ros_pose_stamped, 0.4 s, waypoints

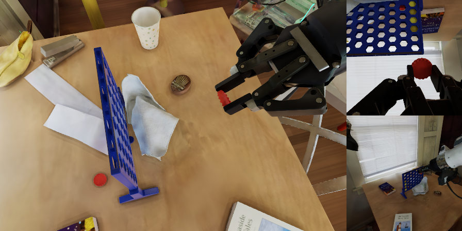R 557 19 331, 72 -37 -58, 48 88 3, 30. Camera 714 81 587, -30 -32 -90, -73 68 -1
pose: {position: {x: 0.5568, y: 0.0191, z: 0.3309}, orientation: {x: 0.224, y: 0.861, z: -0.101, w: 0.446}}
gripper: {position: 0.0305}

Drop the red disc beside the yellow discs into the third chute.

pose: {position: {x: 0.6430, y: -0.0847, z: 0.2982}, orientation: {x: 0.196, y: 0.762, z: -0.152, w: 0.599}}
gripper: {position: 0.0004}
